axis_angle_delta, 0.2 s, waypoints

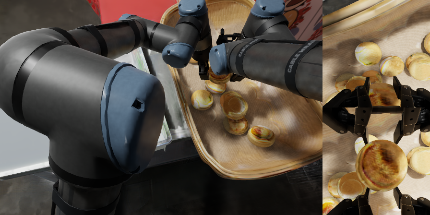R 570 -286 179, 2 3 -100, 99 -11 2, 48. L 581 -187 177, -2 -28 -96, 99 -12 1, 49. Camera 72 -11 894, 45 0 -89, -2 -100 -1

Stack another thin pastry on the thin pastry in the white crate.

right position: -0.6 2.1 1.7; rotation: 0.70 -0.69 0.21 0.3; gripper: 4.8
left position: -0.5 1.9 1.7; gripper: 4.9
